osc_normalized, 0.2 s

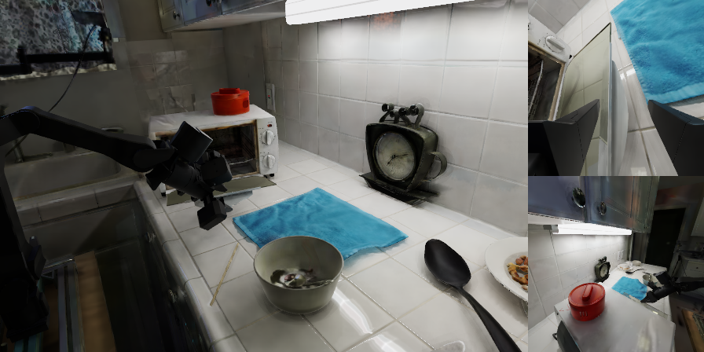R 445 9 54, 70 25 -66, -18 -84 -51, 56. Camera 207 -679 400, 42 83 -38, 88 -47 -7

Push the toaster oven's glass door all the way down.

[-0.044, -0.016, 0.144, -0.005, -0.011, 0.000, -0.56]
